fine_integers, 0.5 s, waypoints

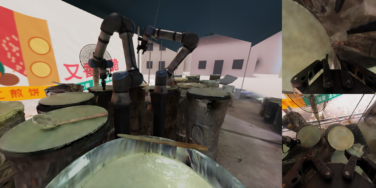R 373 -297 463, 51 3 -86, 3 -100 -2, 87. L 475 159 60, 0 1 -100, -83 56 1, 30. Camera -667 684 288, 70 -68 -23, -69 -72 0
37333,-29735,46293,-30025,-348,-8160,8744,47539,15855,6011,-14763,27717,100,3050

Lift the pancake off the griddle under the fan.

37334,-29736,46295,-30025,-348,-8160,8745,47548,15903,6213,-14765,27719,101,3
